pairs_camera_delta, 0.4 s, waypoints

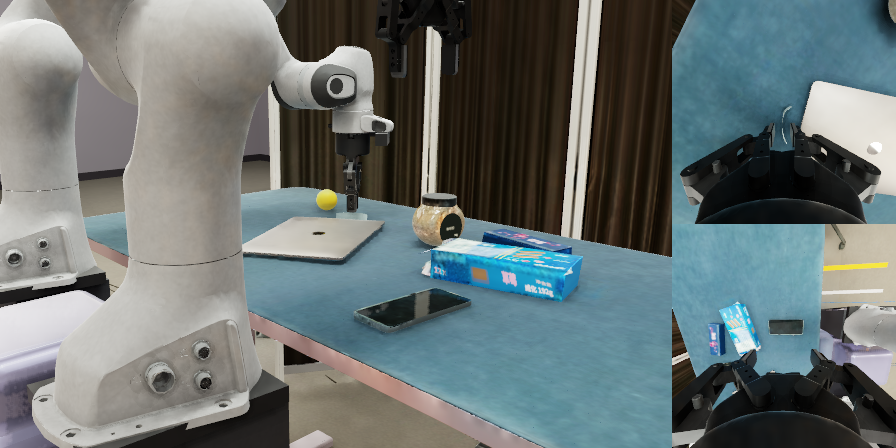R 112 -193 812, 2 96 26, -77 18 -61, 85. L 37 -48 1440, 0 98 22, -13 22 -97, 25. Camera 320, 0 -97 -23

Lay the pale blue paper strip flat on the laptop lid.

L: position x=+0 y=+12 z=+3 rotation rx=+0.1 ry=+0.0 rz=-0.1 grip=+1
